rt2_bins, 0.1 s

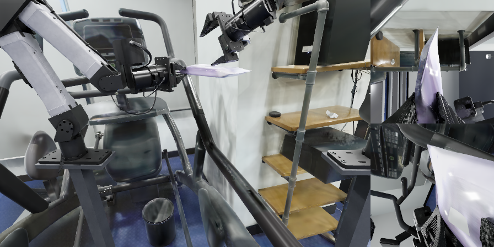R 181 -4 365, 60 69 -41, -24 -33 -91, 94. L 190 81 304, 76 -64 2, -2 0 100, 18. Camera -415 -5 345, 93 15 -35, 13 -99 -7

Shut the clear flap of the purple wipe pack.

0 128 128 126 128 128 128 0 128 128 128 128 128 128 255
